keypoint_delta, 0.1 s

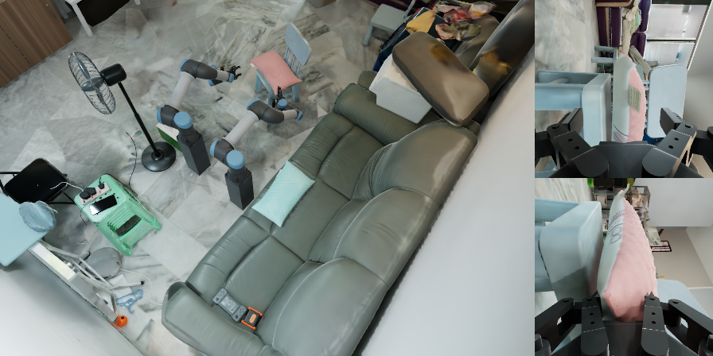R 85 2436 2098, -15 -8 98, 2 -100 -8, 30. L -249 2437 2299, 89 0 46, 0 -100 0, 85. Camera 2771, 0 89 45, 100 0 0

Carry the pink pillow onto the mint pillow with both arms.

R502503494490470495489530500 L500500500
